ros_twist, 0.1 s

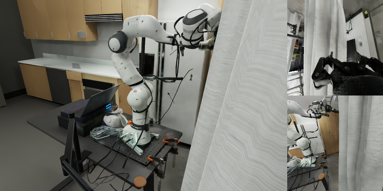R 516 -76 662, 65 -58 -50, 67 75 0, 88. Camera 557 -842 750, -50 78 -37, 84 54 0

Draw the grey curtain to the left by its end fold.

twist: {linear: {x: 0.053, y: -0.040, z: -0.004}, angular: {x: 0.00, y: 0.00, z: 0.00}}
gripper: {position: 0.070}
